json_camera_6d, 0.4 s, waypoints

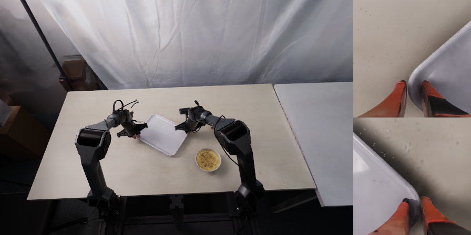R 63 74 1076, -13 44 89, 97 -14 20, 12. L -222 102 1069, 13 51 85, 94 -33 5, 13. Camera 966, -2 -57 -82
{"right": {"position": [0.063, 0.074, 1.076], "rotation": [-0.213, -0.889, 0.405, 0.969, -0.139, 0.204], "gripper": 0.012}, "left": {"position": [-0.222, 0.102, 1.069], "rotation": [-0.304, -0.796, 0.523, 0.943, -0.328, 0.048], "gripper": 0.013}}

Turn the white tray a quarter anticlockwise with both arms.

{"right": {"position": [0.092, 0.039, 1.096], "rotation": [-0.505, -0.793, 0.341, 0.845, -0.374, 0.382], "gripper": 0.000}, "left": {"position": [-0.167, 0.139, 1.035], "rotation": [-0.555, -0.705, 0.442, 0.827, -0.526, 0.199], "gripper": 0.000}}
